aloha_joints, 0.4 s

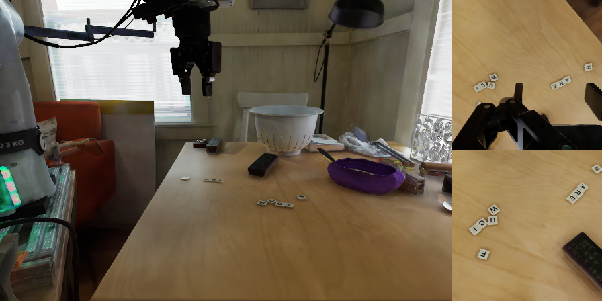R joints 1 -27 -12 -157 -9 132 -22, 368 -70 249, 2 -2 -100, -33 94 -3, 69. Camera 165 -665 291, 40 88 -26, 91 -42 -1
[0.020, -0.473, -0.205, -2.734, -0.164, 2.296, -0.387, 0.79]

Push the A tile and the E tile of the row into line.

[0.174, -0.033, -0.199, -2.685, -0.047, 2.671, -0.615, 0.80]
